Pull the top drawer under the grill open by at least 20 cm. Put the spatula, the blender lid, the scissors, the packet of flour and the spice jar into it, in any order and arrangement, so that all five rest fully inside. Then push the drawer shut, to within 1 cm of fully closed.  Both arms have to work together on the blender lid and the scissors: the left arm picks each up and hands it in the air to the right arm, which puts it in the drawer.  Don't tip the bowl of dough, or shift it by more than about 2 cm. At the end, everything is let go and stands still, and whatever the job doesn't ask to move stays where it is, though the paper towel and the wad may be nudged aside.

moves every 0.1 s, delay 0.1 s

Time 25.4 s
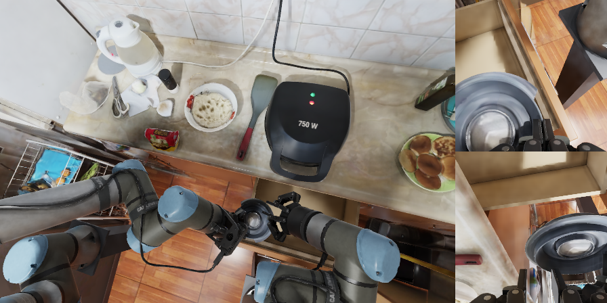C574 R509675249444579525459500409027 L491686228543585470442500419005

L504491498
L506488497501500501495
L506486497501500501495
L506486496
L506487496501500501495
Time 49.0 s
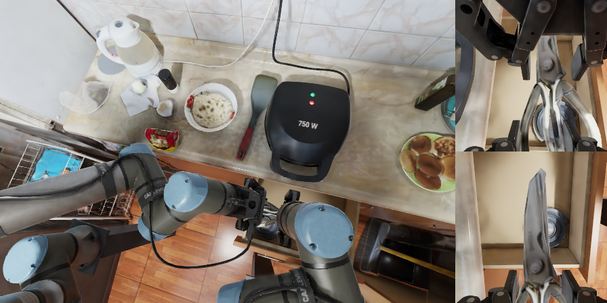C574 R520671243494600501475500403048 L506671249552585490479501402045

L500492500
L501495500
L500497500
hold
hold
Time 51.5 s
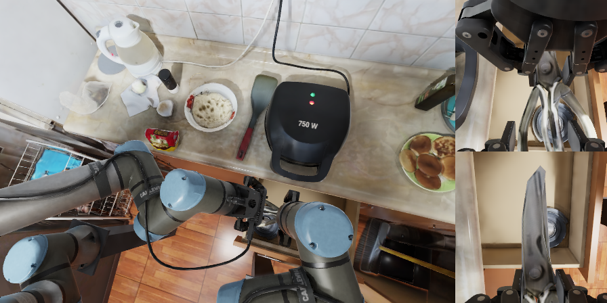C574 R520671243494600501475500403035 L506667249552585489479500402055

L497486501500500500521
L495488501500500500521
L492489502500500500520
L491490502500500500507
L489491503
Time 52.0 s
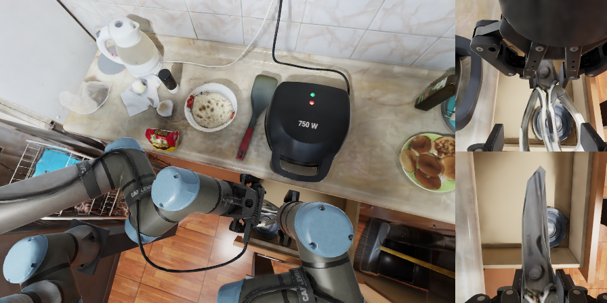C574 R520671243494600501475500403035 L505661250552585490479501402076

L489491503
L491493502
L493494502
L496498501
L498500501
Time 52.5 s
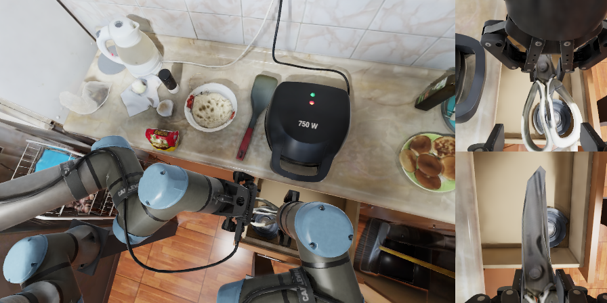C574 R520671243494600501475500403035 L501657250552585490479501402075

hold
hold
L497502512500497501500
L490506543499489501500
L477511588499476502500
L458515628499465502500
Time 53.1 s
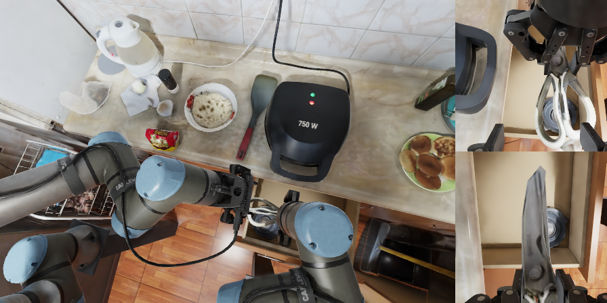C574 R520671243494600501475500403035 L499658260552585494488501401075

L435519654499456503500
L451514603499471502500
L436515607499468501500
L412516619499462501500
L420514604500466501500
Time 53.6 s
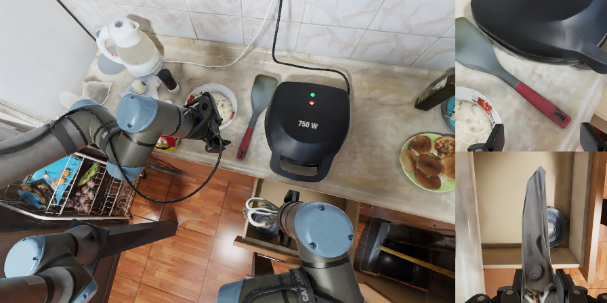C574 R520671243494600501475500403035 L473664314546587520541500409075

L413513590500467501500
L401513586500466500500
L412511576499470500500
L423510554500476500500
L431508543500479500500
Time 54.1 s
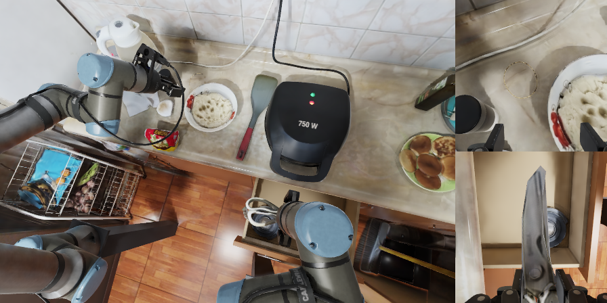C574 R520671243494600501475500403035 L432669355529587540581500442075

L429508543500478499500
L469505517500490499500
L492502504
L500502500
hold
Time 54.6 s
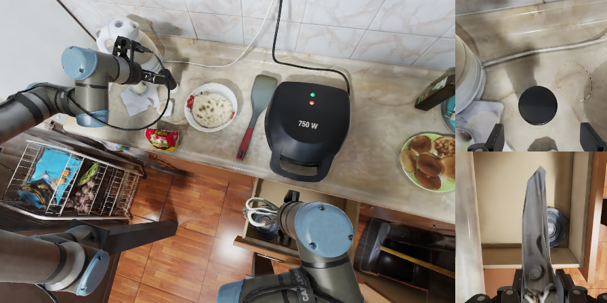C574 R520671243494600501475500403035 L413670367521586546591500460075

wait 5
R501503499 L500504500
R503506499 L499507500
R506511499 L499511501
R507513499500501500490 L499514501
R508515499 L499516501
R507514499500502500490 L498516501
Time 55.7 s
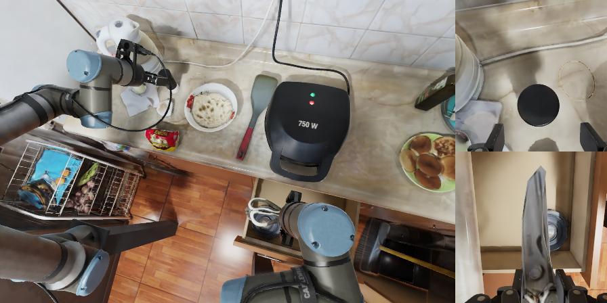C574 R522674243494600501475500403035 L413675367521586546591500459075

R508514499 L499513502
R507514498 L500511503
R508515498500501500490 L501509503
R507515498 L501508504
R508515499 L502507504
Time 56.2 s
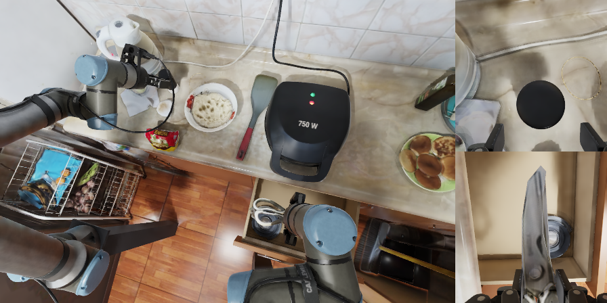C574 R525681243494600502473500404035 L413680368521586546591500460075

R507515499500501500490 L502507505
R508515499 L502507505
R508515498 L502508505
R508515498500501500490 L502508504
R507514498 L502508504
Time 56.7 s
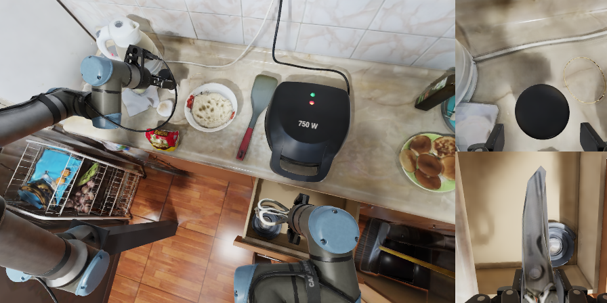C574 R529687242494600502471500404035 L414683370521586546591500460075

R507514499 L502508504
R508514499500501500490 L502508505
R508515498 L502509505
R508514498500502500490 L502509505
R507515498 L502509505
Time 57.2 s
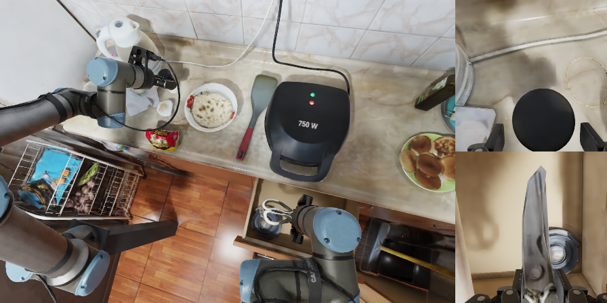C574 R532693242494600502469500405035 L415687372521586546591500460075

R507515499 L502508505
R507515498500501500490 L502509505
R508514498 L503508505
R508514498 L502506503500500500460
R508514499500501500490 L501502502500500500460
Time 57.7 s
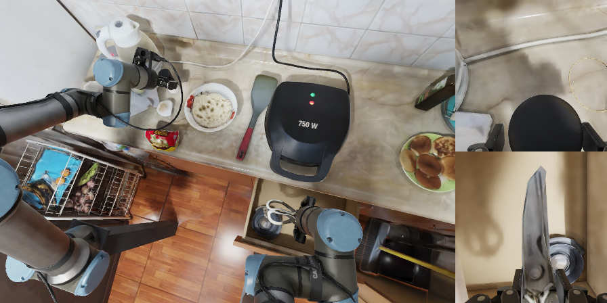C574 R536700241494600502467500406035 L416691374521586546591500460075

R507514499 L500501500500500500460
R507515498500502500490 L500500500500500500460
R508515498 L500500500500500500460
R508514498 L500501500500500500460
R507514498 L500500500500500500460
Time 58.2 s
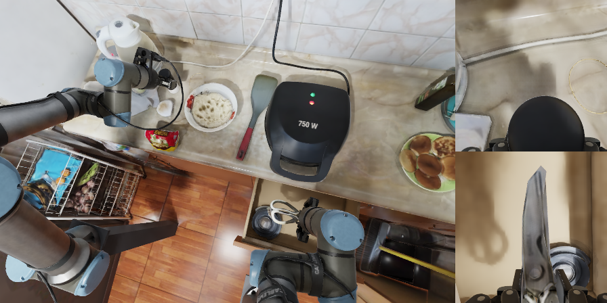C574 R539706241494600503465500406035 L416692375521586546591500460048

R507514498500501500490 L500499500
R507515498 L500494499
R508514499500502500490 L500489499
R507514498 L500484499
R508514498 L500482500
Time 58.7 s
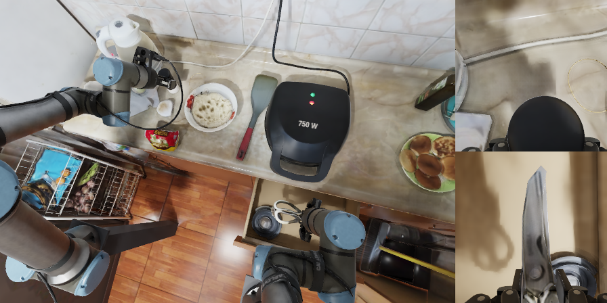C574 R543713241494600503464500407035 L416690374521587545591499460048

R507514498500501500490 L499482498
R508515498 L499482497
R507514498 L498482495
R508515498500501500490 L498483494
R507514498 L498483494
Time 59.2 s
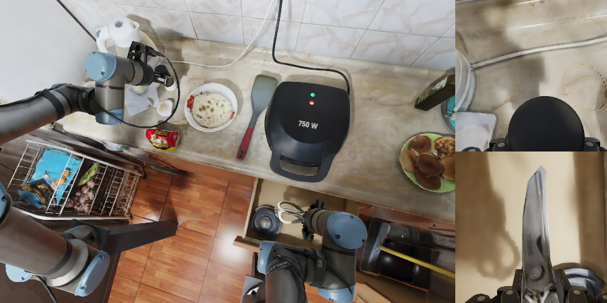C574 R546719240494600503462500407035 L416683373521587546591499460048

R507514498500502500490 L498484495
R507514498 L498484495
R508514499 L498484494
R508514499500501500490 L497486494
R507514499 L495489494
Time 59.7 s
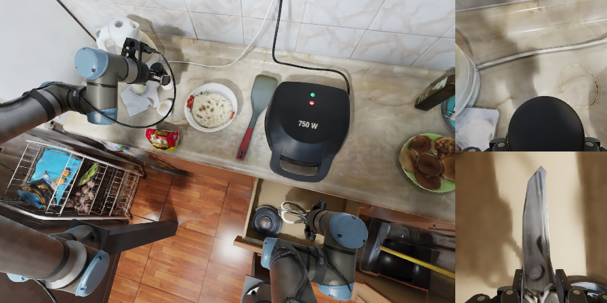C574 R550725240494600503460500408035 L415676370521586546591500460048

R507514499 L493493493500501500490
R507515500500501500490 L492495493
R507515500 L492496492
R507514499 L492496493500501500490
R505514501 L492496493
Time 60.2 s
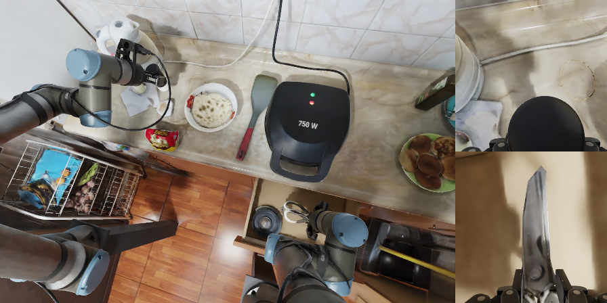C574 R553732240494600503459500409035 L412674367521587545591499459048

R503514503 L492497494
R501515504 L492497493
R501515504 L491496493500501500490
R501516504 L491495493
R500515503 L491496494
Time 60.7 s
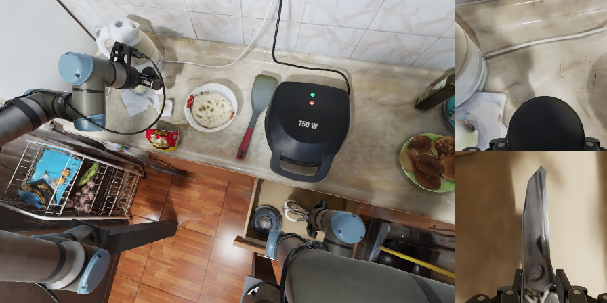C574 R554739241494600503459500409035 L409673364522587545590499457048

R500515503 L492497493501501500490
R500515503 L492497493
R501516504 L491496493
R501514504 L492496494
R501512503 L492496494500501500490
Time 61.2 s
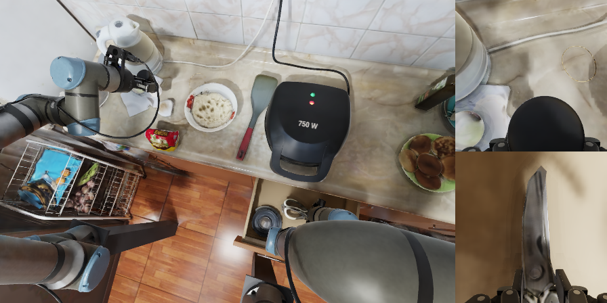C574 R555746242494600503459500409035 L406672360522587545590500456048

R500510501 L493496493
R500508500 L491496493
R500507500 L492496493
R500504500 L491496493500501500490
R500503499 L492497493
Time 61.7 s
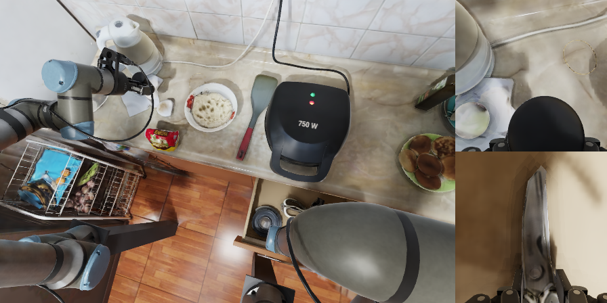C574 R555750243494600503459500409035 L402671357523587544589500455048

R500501500500501500514 L492497493
R500501499500501500511 L492497493500501500490
R500499500500500500511 L492496493
R499498500500499500505 L491497493
R499492500 L492497492501501500490
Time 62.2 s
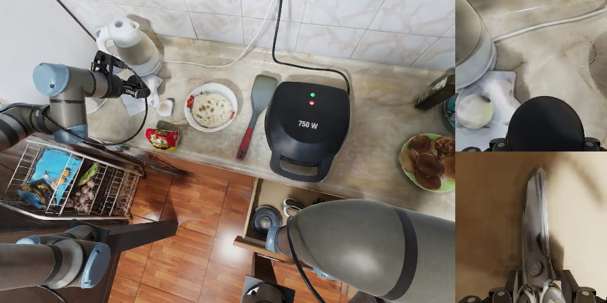C574 R555750243494600503458500409046 L399670354523587544589500454048

R500486500 L491497492
R500482500 L491496492
R500485500 L492496494
R498486499500502500500 L493497494500501500490
R497486498500504500500 L493497494
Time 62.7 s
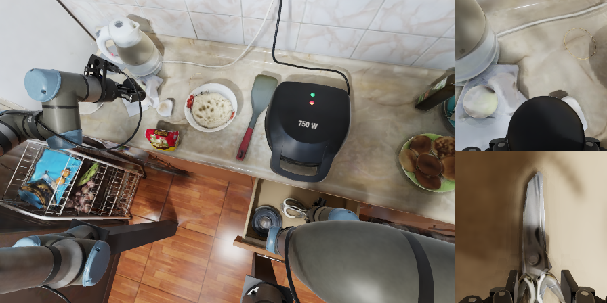C574 R555745243494600503458500409046 L396669351524587544588500453048

R496484497500505500500 L492497493
R497484497500505500500 L491496492
R497484497500504500500 L491496492500501500490
R497485497500504500500 L492497493
R496485497500504500500 L492497493
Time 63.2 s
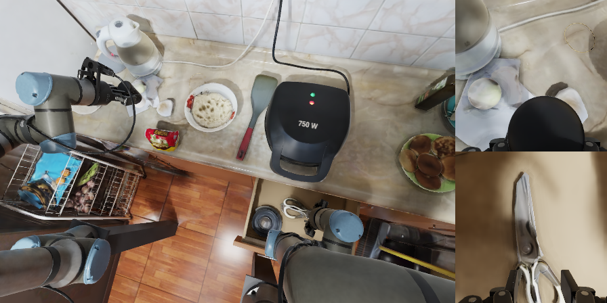C574 R553738241494600503452500412046 L392668347524587543587500451048

R496485497500505500500 L492497493500501500490
R496484497500505500500 L491497492
R496485497500505500500 L492497493
R495485498500508500500 L492497493
R494486499500511499500 L492497493500501500490
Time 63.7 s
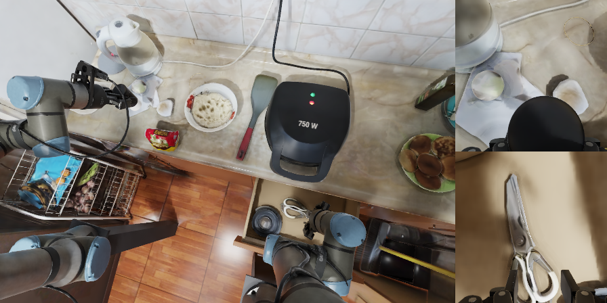C574 R551731240494600503446499416046 L389667344525587543587500450048

R493485500500513499500 L492497493
R492486501500514500500 L492497493
R492486501501514500500 L492497493501501499490
R492486501501514500500 L492497492
R492486500500514500500 L492497493
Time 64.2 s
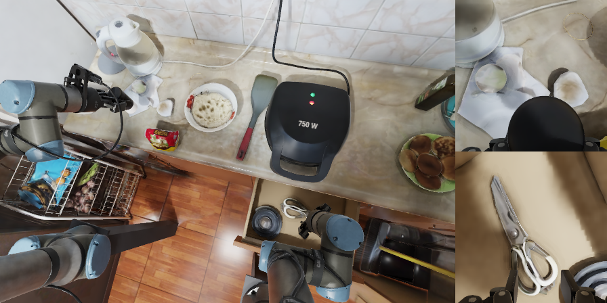C574 R548725240495600505430500429046 L386667341526587543586500449048

R492486500500514500500 L492496493500501500490
R492486500500514500500 L492497493
R492486501500514499500 L492497493
R492486501500514500500 L492498493
R492486500500514500500 L492497492500501500490
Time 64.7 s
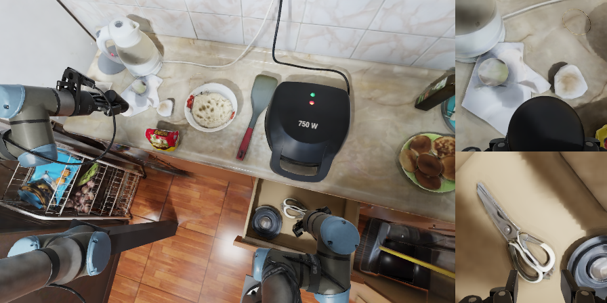C574 R544718240497600505416500446046 L382665338527587542585499448048

R492487500500514500500 L492495492
R493488500500513500500 L492493492
R495491500500509500500 L494494495
R495490500500510500500 L493493494501501500490
R493489500500512499500 L492492493
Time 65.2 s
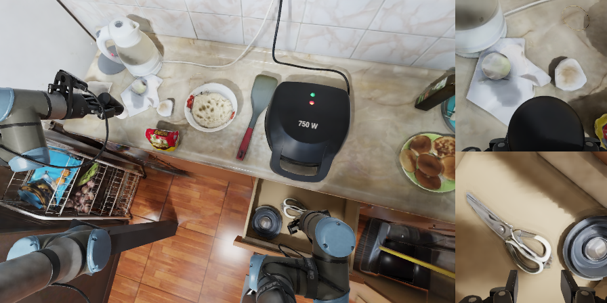C574 R541713240497600506407500463046 L379663335527587542585499447048

R492486501501514499500 L490490491500502500490
R492486501501514500500 L491490491
R492486501500514500500 L491490491
R492486500500514500500 L491489492501501500490
R494488501500511500500 L492492493
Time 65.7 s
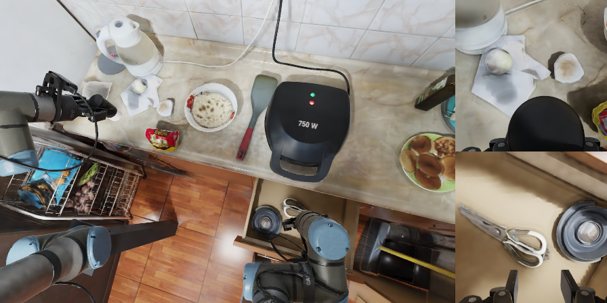C574 R538707240499600506401500484046 L376659331528587541584499445048

R495490501501509500500 L493493494
R497495501500505500500 L496496497
R498498501 L498498498
hold
hold
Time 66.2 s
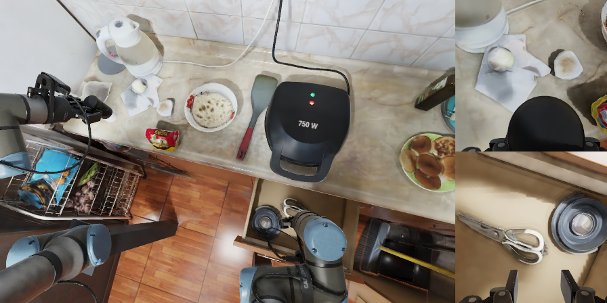C574 R536704240500600506400500494046 L374657329528587541583500444048

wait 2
R492495511500501501500
R468484537498501503500
R436471563495502504500
R411462574493502505500
R407463562492502504500
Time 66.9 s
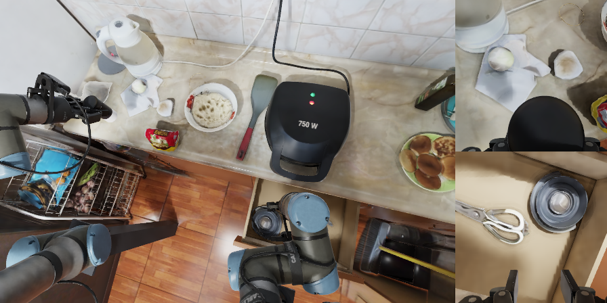C574 R521697255496600503400497496046 L373657329528586542583500444048

R429473539494501502500
R465487516497501501500
R491497503
hold
hold
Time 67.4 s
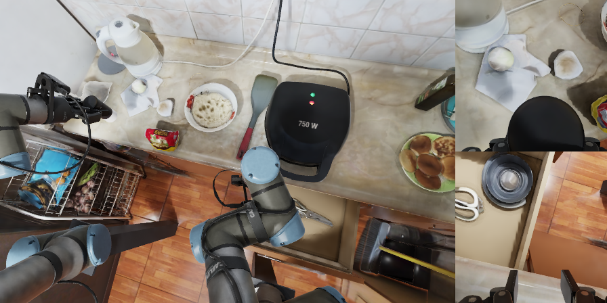C574 R499688268493600497400493498046 L373657329528586542583500444048

hold
R499499508500502499500
R494496532500509498500
R487493563500517496500
R483494585501524496500
R483499590501525495500
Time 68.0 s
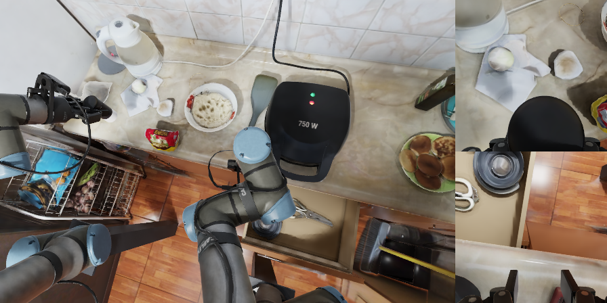C574 R496687283496600498401496512046 L373657329528586542583500444048

R487504579501522496500
R491505553500515497500
R497503524501507499500
R500501506
hold
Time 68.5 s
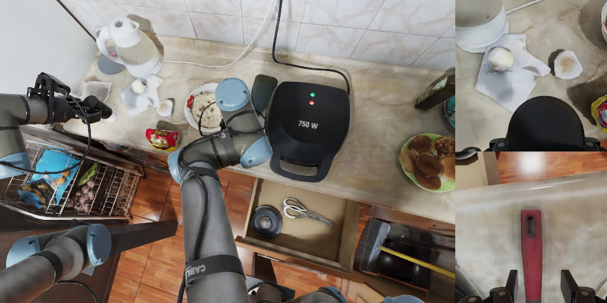C574 R491688309500600500407500537046 L373657329528586542583500444048

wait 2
R501502500
R501506499
R501511498
R501515498
R502517498
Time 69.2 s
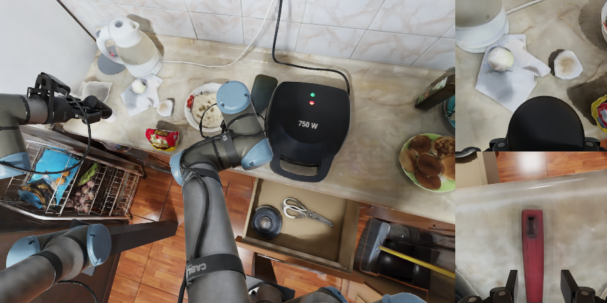C574 R491690309500600500407500536046 L373657329528586542583500444048

R502517498
R502517497
R501517497
R501515498
R501512499499499500500
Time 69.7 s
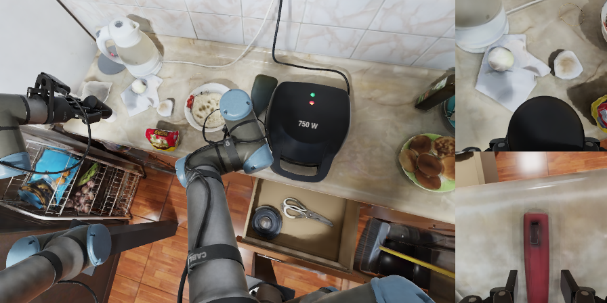C574 R492697308500600500407500536046 L373657329528586542583500444048

R501509499
R500508499
R500507500
R500508500
R500508500
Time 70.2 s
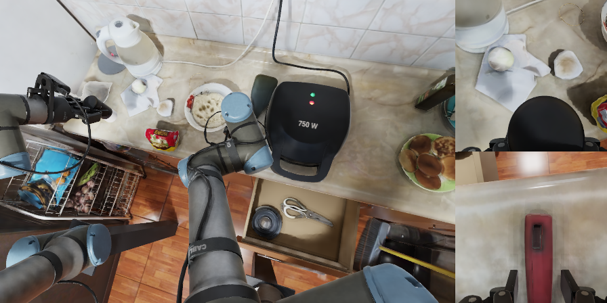C574 R492701308500600500407500536046 L373657329528586542583500444048

R500508499
R500507499
R500505499
R500503500500500500460
R500502500500500500460
